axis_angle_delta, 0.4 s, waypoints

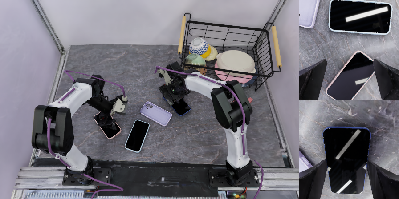R 375 -80 23, 27 19 -94, 59 -81 0, 72. L 239 185 88, -18 -64 -75, -97 25 1, 85. Camera -168 12 973, 50 3 -87, 1 -100 -3

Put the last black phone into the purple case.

right position: -3.2 5.2 3.7; rotation: 0.11 -0.09 0.99 14.7; gripper: 5.9
left position: 0.0 0.0 0.0; gripper: 8.5
